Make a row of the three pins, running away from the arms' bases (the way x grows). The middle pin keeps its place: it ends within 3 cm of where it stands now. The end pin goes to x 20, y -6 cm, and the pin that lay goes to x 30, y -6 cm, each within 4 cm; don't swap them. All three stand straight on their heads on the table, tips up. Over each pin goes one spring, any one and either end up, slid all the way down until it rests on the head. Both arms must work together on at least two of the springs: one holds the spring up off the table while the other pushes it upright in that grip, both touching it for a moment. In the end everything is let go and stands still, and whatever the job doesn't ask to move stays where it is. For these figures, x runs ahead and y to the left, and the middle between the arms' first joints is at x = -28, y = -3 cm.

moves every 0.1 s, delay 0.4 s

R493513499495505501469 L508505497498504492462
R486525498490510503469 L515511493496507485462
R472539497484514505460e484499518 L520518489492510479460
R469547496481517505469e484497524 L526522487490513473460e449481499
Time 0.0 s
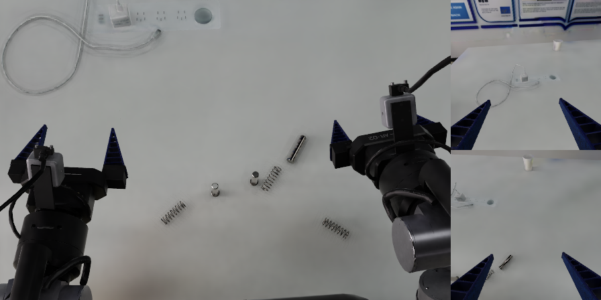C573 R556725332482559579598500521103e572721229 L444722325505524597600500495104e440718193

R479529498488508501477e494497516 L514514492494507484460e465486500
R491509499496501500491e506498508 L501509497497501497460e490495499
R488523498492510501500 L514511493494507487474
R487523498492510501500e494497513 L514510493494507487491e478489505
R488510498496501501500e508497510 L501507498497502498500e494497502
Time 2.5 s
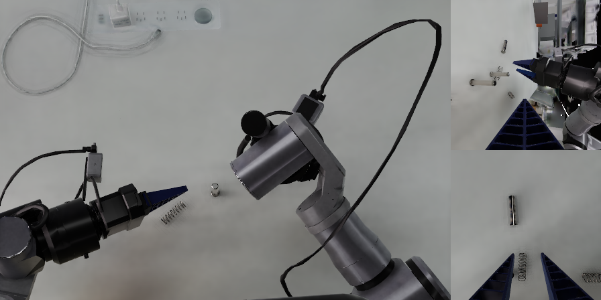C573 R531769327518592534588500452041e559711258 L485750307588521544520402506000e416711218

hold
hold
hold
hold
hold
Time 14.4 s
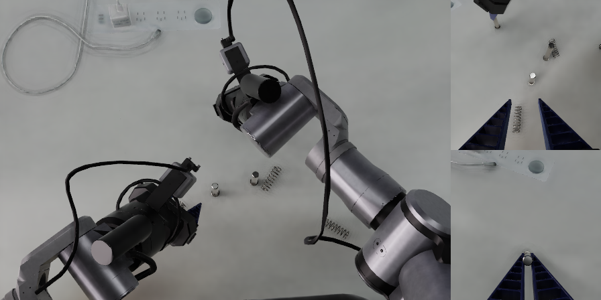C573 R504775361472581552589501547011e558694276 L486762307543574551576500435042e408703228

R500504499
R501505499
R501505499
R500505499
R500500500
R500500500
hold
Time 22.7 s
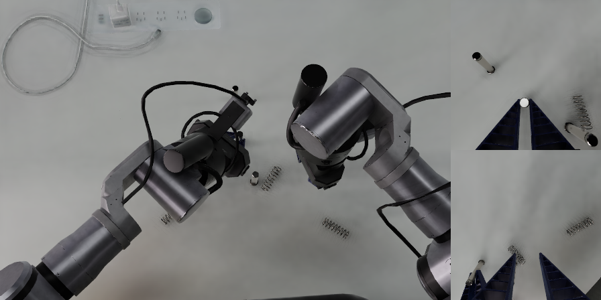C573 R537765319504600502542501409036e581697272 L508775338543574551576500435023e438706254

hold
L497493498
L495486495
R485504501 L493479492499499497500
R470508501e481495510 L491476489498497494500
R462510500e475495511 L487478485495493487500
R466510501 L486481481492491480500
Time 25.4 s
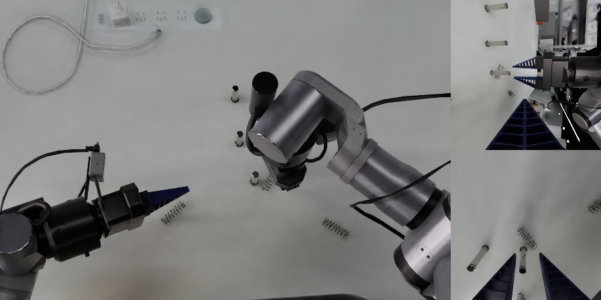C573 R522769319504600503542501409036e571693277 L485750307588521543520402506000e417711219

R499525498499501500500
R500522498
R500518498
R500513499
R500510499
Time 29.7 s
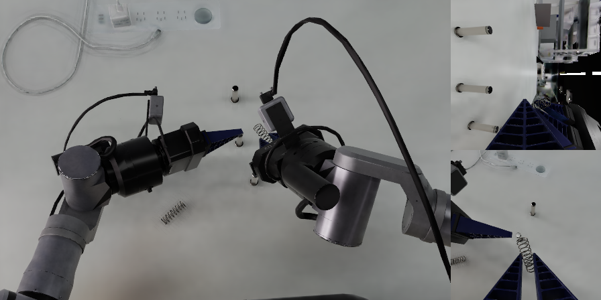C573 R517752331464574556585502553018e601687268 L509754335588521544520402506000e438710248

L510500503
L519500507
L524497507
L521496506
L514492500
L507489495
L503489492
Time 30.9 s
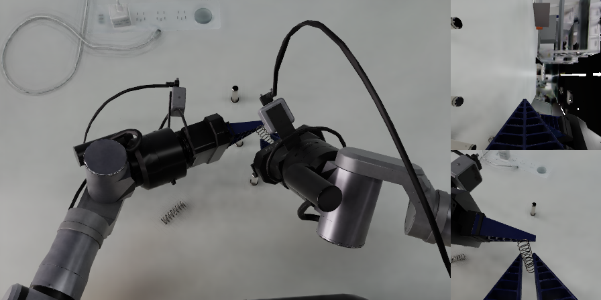C573 R517752330463574556584501554017e601686268 L519750337587521544520402507000e440710249

L502500495
L502500497
L498500504
L495500508
L496498507
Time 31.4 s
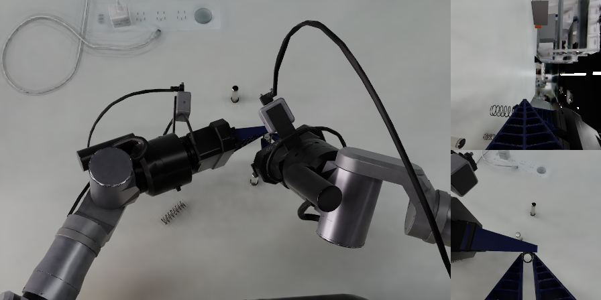C573 R517752330463574556584501554016e601686268 L521747334587521544520402506000e437711247

L499499503
hold
hold
hold
hold
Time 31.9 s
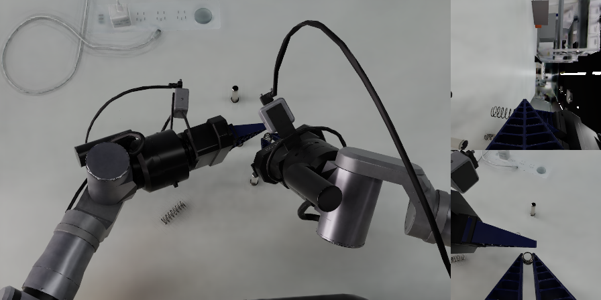C573 R517752330463574556584501554016e601686268 L519748335587521544521402506000e437710248

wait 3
R500500500500500500504 L492500496500500500504
L484500493
R494502514499499499500 L472503485
R489503527 L466502479
R483504542498498499500 L459505471
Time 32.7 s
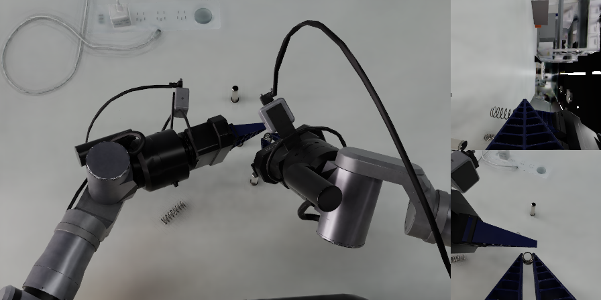C573 R517752330463574556584501554016e601686269 L519747335588521543520402506000e436710247

R481507549497497498500 L457505465
R482505553498498498500 L455507461
R484508549497498498500 L456506460
R489510537 L463506466
R494511526499501499500e468503506 L470505473
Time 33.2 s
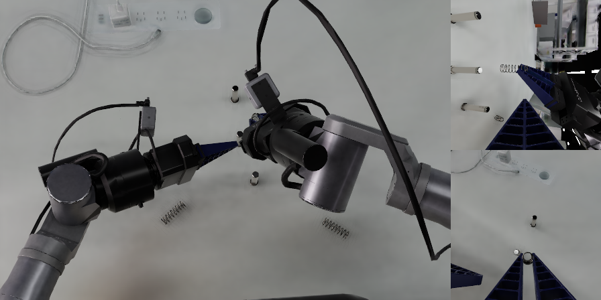C573 R511753343462576553582501557015e592685275 L504748325588521543520402506000e426711237

R498512511e482506501 L484502486e497501484
R499509503 L495502495e502502493
R501506500
R500504498
R500502498
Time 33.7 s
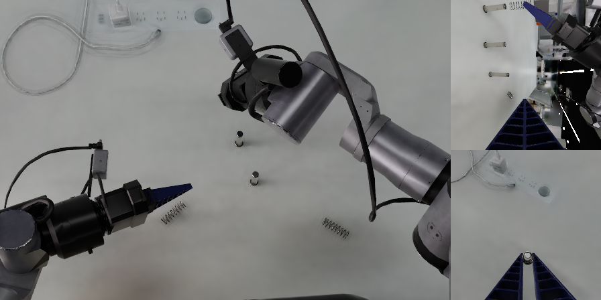C573 R503757361463578549580501560015e573683282 L486750308588521543520402506000e415710220

R499501498
R499501498
R499501498
hold
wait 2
R501501499
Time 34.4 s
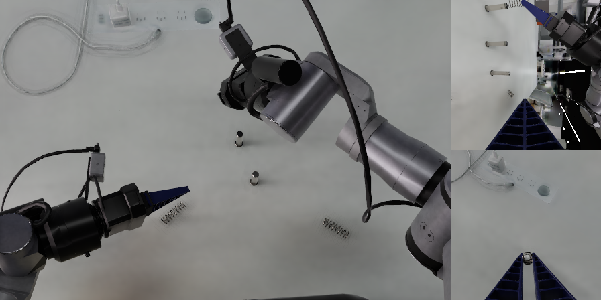C573 R503759362463578549581501559015e571684282 L485750307588521544520402506000e416711219

R502502498
R502503499
R502504500
R501504500
R499505500
R499505500
R500505500
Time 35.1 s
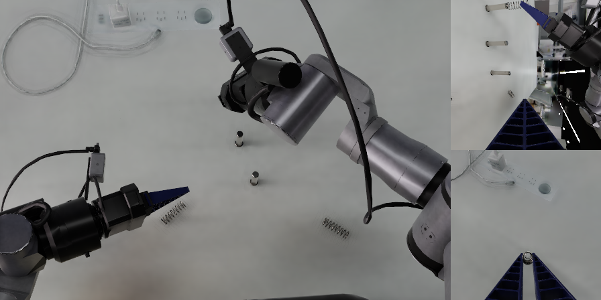C573 R504760361463579549581501559015e571684282 L485750307588521544520402506000e416711219

R500505500
R499506500
R499506500
R500505500
R500505500
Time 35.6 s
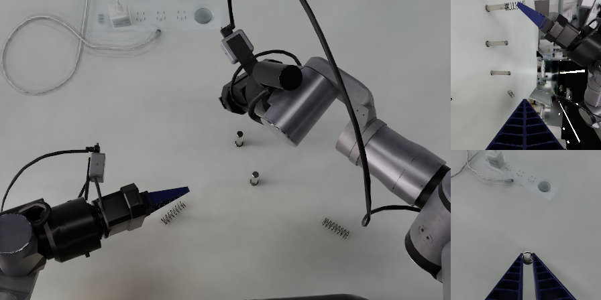C573 R504762361463579549581501559015e571685282 L485750307588521544520402506000e416711219

R499506500
R499506500
R500506501
R500506500
R499506500
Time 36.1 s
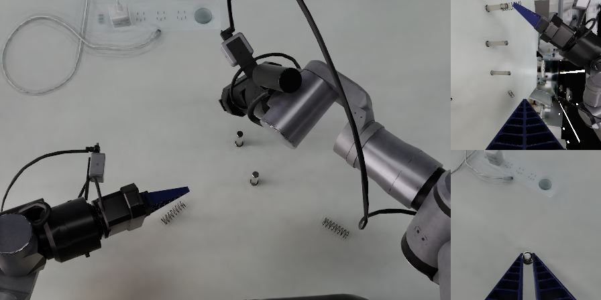C573 R504764361463579549581501559015e570686281 L485750307588521544520402506000e416711219

R499506500
R500506500
R500506500
R499506500
R499506500
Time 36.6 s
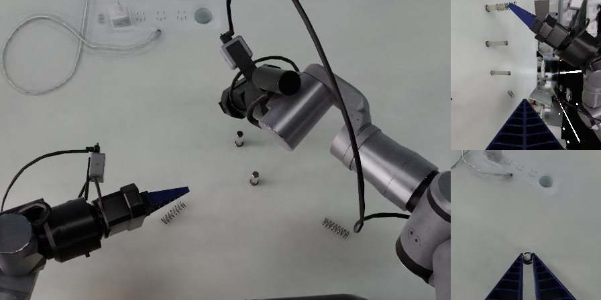C573 R504768361463579549581501559015e568687281 L485750307588521544520402506000e416711219

R499506499
R500506500
R500506500
R500506500
R499506500
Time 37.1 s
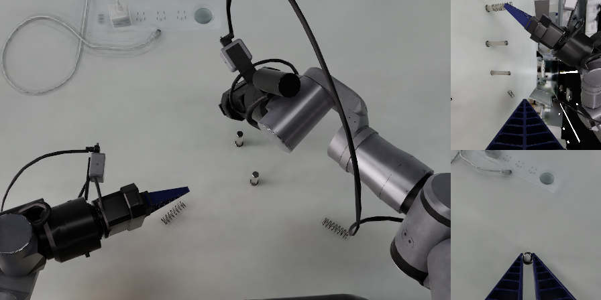C573 R504770361463579549581501559015e566688280 L485750307588521544520402506000e416711219

R499506500
R499506500
R500503500
R500501500
hold
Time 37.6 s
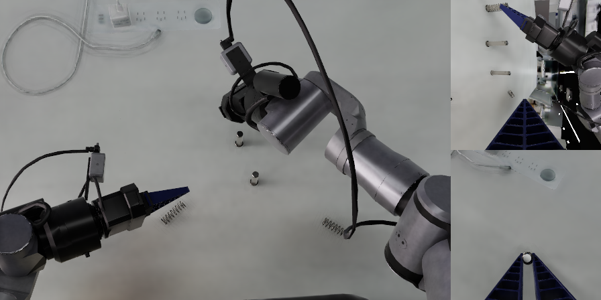C573 R504773361463579549581501559015e565689280 L485750307588521544520402506000e416711219

hold
R500501500500499500517
R500501500500499500517
R500500500500500500512
hold
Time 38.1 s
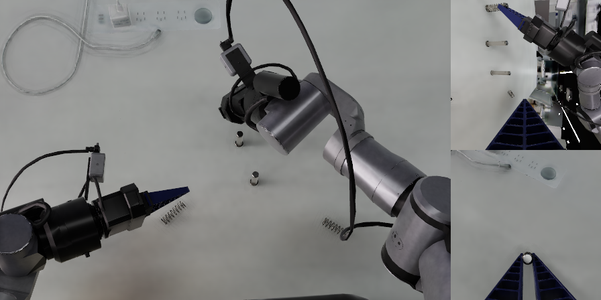C573 R504774361463579549581501559015e564689279 L485750307588521544520402506000e416711219

hold
hold
hold
R501492497
R503484495
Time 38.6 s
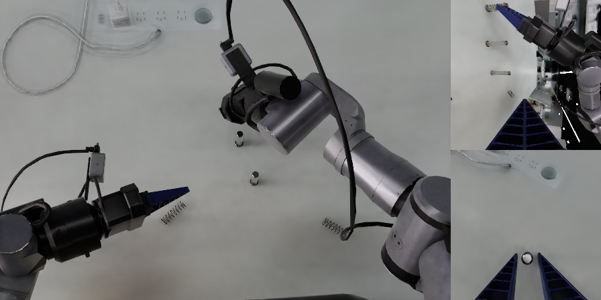C573 R504774361463579549580501560032e565689279 L485750307588521544520402506000e416711219

R509479490
R512478483499498499500
R519484472498496497500
R524490464497495496500
R532498455496493495500
R534501450496492495500
R536504448495492495500e543498475
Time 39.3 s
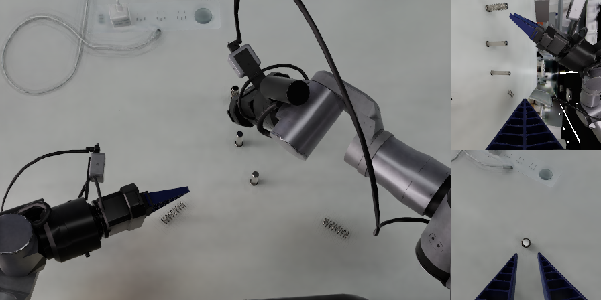C573 R508766356463580548579501561032e577687279 L485750307588521544520402506000e416711219

R535504448495492495500e539497474
R536502450495492496500
R536502449495492496500
R537503449496492495500
R536504448495491495500
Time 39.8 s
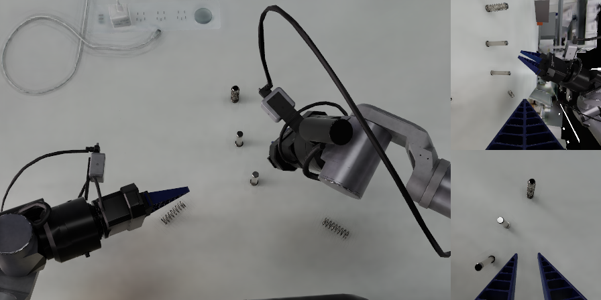C573 R528766330466587536570498571032e601683270 L485750307588521544520402506000e416711219

R535504450495492496500
R534503452496492496500e525482471
R528503459496493497500e519485475
R522501468497495498500
R512500485
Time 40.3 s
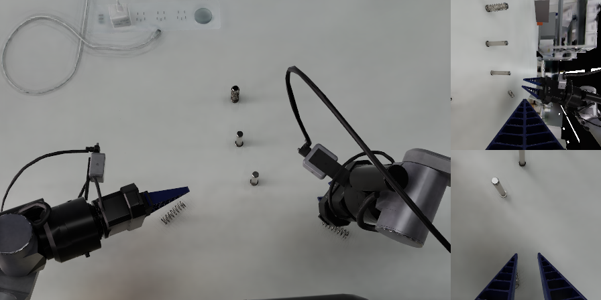C573 R548767305469592524559499581032e617676258 L485750307588521544520402506000e416711219

R504500495
hold
hold
hold
R496507502
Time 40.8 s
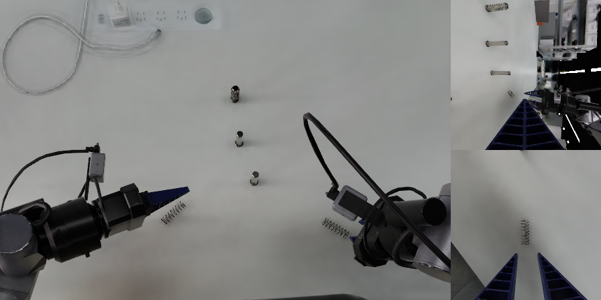C573 R558768292471594518552500585032e624670250 L485750307588521544520402506000e416711219

R492514505
R489522505
R489525507
R493523504
R497519503
R500515501
R500512500
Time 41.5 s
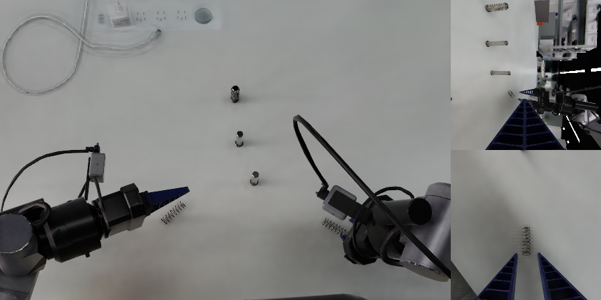C573 R553776294470594518552500586032e621676252 L485750307588521544520402506000e416711219

R500506500
R500502500
R500501500500500500494
R500501500500500500494
R500500500500500500487
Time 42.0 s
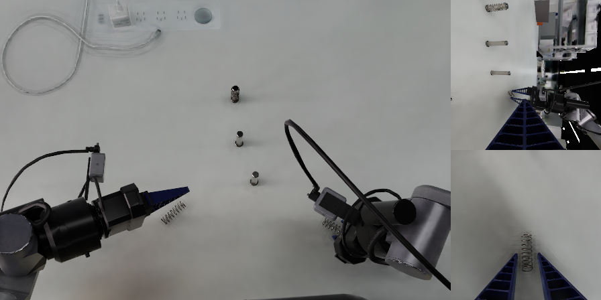C573 R553782295471594518552500585032e618682253 L485750307588521544520402506000e416711219

R500500500500500500487
R500500500500500500487
R500500500500500500490
R500500500500500500491
R500500500500500500495
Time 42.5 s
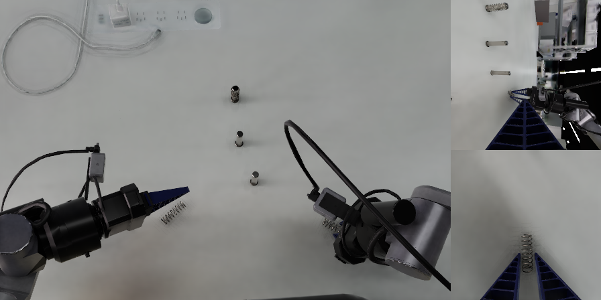C573 R553783295471594518552500585020e618682253 L485750307588521544520402506000e416711219

R500500500500500500495
R500500500500500500495
R500500500500500500504
hold
hold
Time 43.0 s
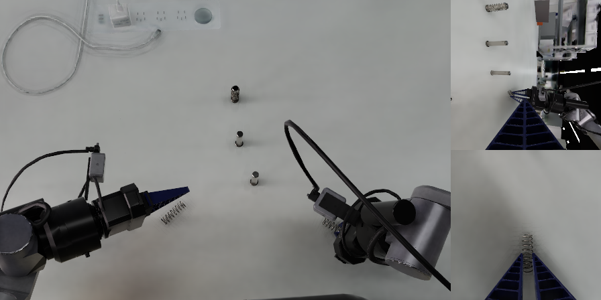C573 R553783295471594518552500585015e618682253 L485750307588521544520402506000e416711219

R499493500500500500508 L500500500500500500508
R499486500
R493477505501502501500
R486473508503504502500
R472471512505507504500
R464472514507510505500
R453473517508511507500
R450475517508512507500
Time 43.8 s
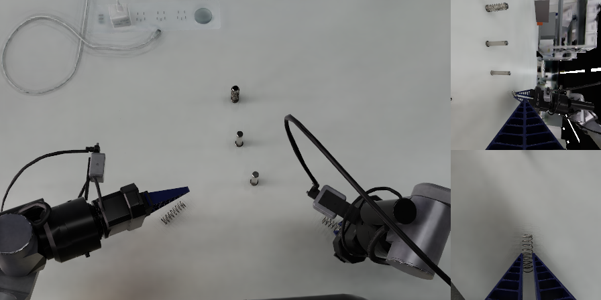C573 R551777295470594519554500584015e618680253 L485750307588521544520402506000e416711219

R449474518509513508500e471535505 L507506505
R448474518509512509500e466536504 L515512509
R451476516508512509500 L522513513
R454477516507511509500 L523512515
R462481513506509507500 L520507513
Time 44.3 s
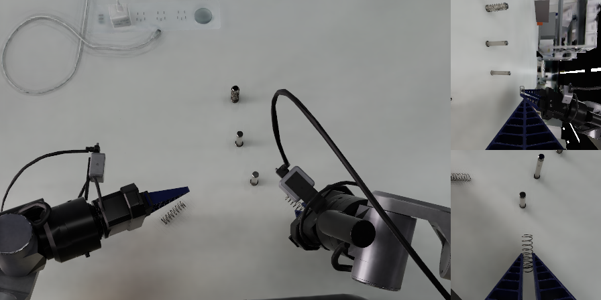C573 R527762304467585540572496569016e609690257 L486752308587521544520402507000e417711220

R471486511505508505500 L516503511
R485493505502504503500 L509501506
R496498501 L504500502
hold
R502500501
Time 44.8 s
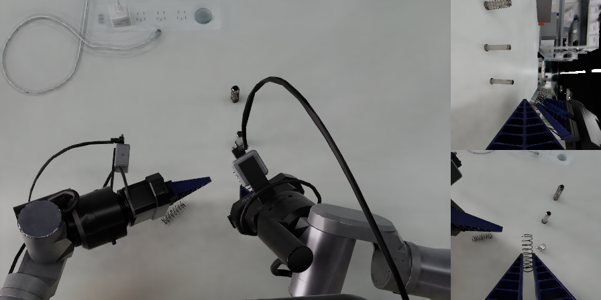C573 R507753310464575555583499556016e594702258 L495756314587521544520402507000e423714226

R502500501
hold
hold
hold
L509500504
L518500507
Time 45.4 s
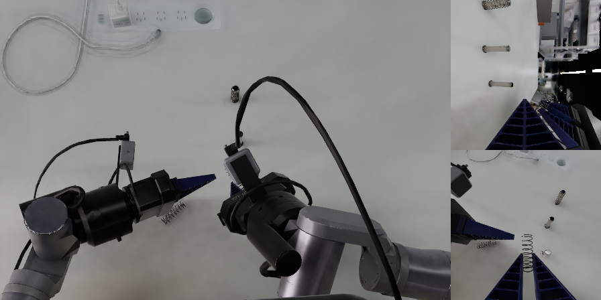C573 R505752311464574556584500554016e591704259 L497757315588521544520402506000e425714228

L522497507
L520496506
L513491502
L506487498
L501488497
L503486496
L505486494
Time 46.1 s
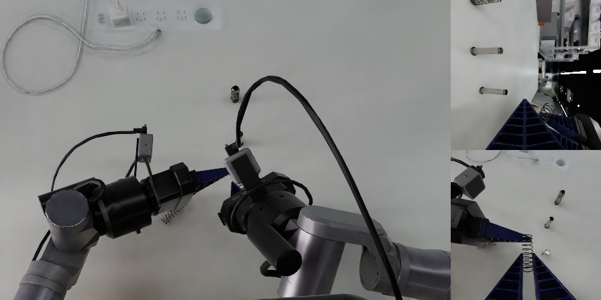C573 R505752311464574556584500554016e591704259 L506755318588521544520402506000e427715230

L506487491
L507490490
R499500499500500500508 L507492489
L506494490
L505497492
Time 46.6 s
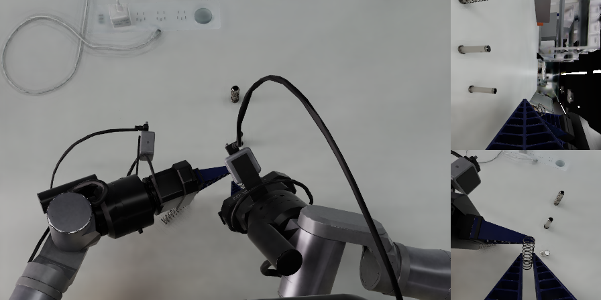C573 R505751311464574556584500554016e591704259 L506750317587522544521402506000e425714229

L501500497
L500501499
L497501503
L495501507
L496499506
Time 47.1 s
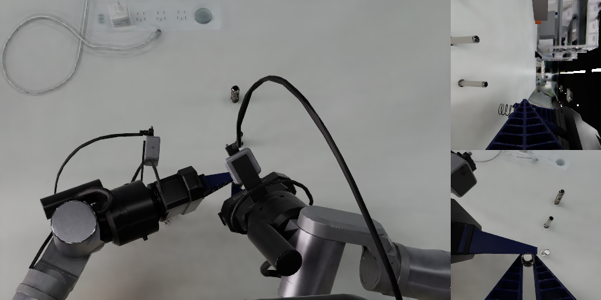C573 R505752311464574556584500554016e591704259 L508747314587521544520402506000e423714226

L498499503
hold
hold
hold
hold
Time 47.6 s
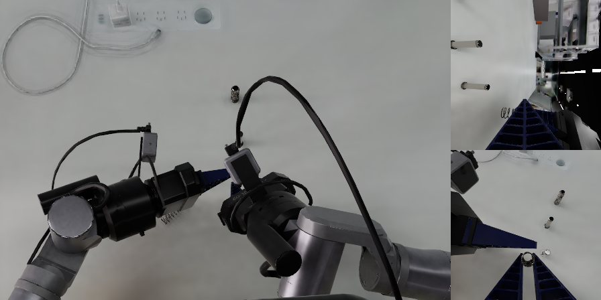C573 R505752311464574556584500554016e591703259 L507748315587521544521402506000e423714228

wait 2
R507506507498493499504 L493500496500500500504
R514512513497486497500 L485500493
R523515521498485496500 L476504490502501505500
R520517520497485497500 L473506488504502509500
R518516517498489497500 L474510487508504518514
R514515512499493498500 L476514487511505526507
R507513504499497499500 L479514487514509530512
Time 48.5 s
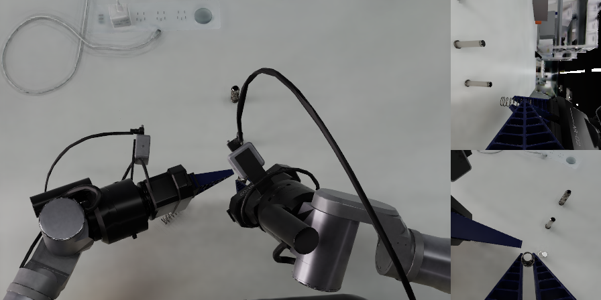C573 R508755314456577546573501568016e596698261 L502748313587523543523403505000e419711226

R505510503 L480515485514512533508
R502505500 L481514487513515533519
R501503499 L482513487512517532514e491484514
R501502499 L481515488510519532510e498490517
R501502499 L481515488508520532500
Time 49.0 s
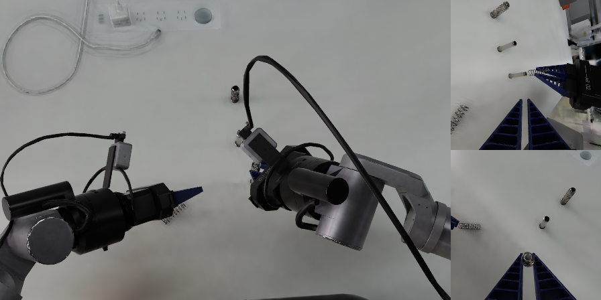C573 R512761319453579540565501576016e601693263 L489755308576551541561422486013e407702225

R501502499 L480514490506521531500
L481514489504522529500
L484512492502518524500
L489509492501515518500
L495505496501508509500
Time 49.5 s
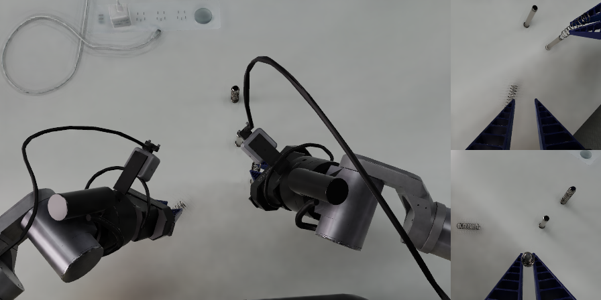C573 R512762319453579540565501576016e601693263 L477764301545583532583473451031e402694234

L499502498500502503500
L500500499
hold
hold
hold
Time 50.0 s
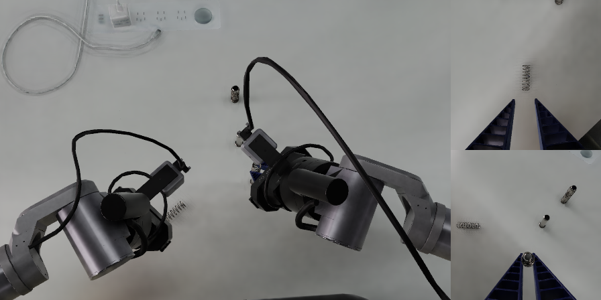C573 R513762319453579539565501576016e601693263 L471768298523594525573500432031e405692243

R501501500
R501501499
R501503499
R501504500
R500504500
R499504500
R499504499
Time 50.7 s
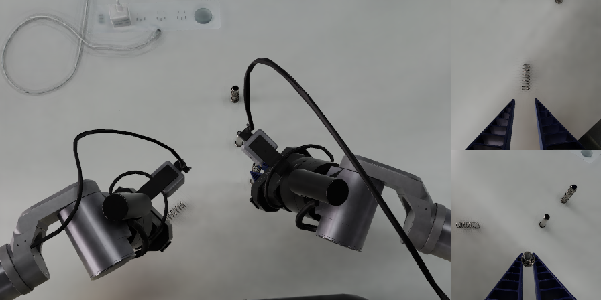C573 R513763319453579539565500576016e601693263 L471768298523594525573500432031e405692243

R499505499
R499505500
R499505500
R499506500
R499505499
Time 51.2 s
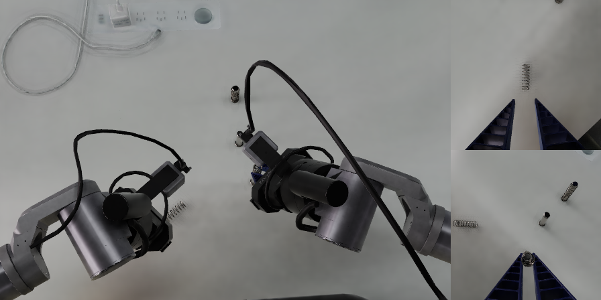C573 R513765319454579540565500576016e601694262 L471768298523594525573500432031e405692243

R500504499
R499505500
R499506500
R499506499
R499506499
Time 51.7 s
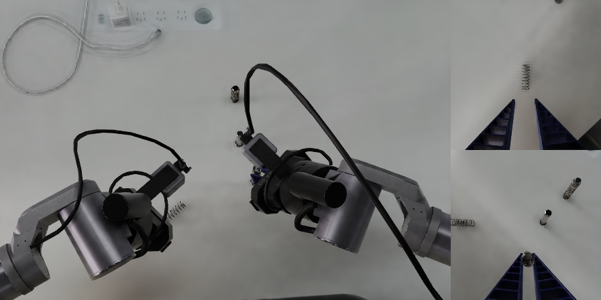C573 R513767319454579539565500576016e600695262 L471768298523594525573500432031e405692243

R499506499
R499505500
R499505500
R499506500
R500506499
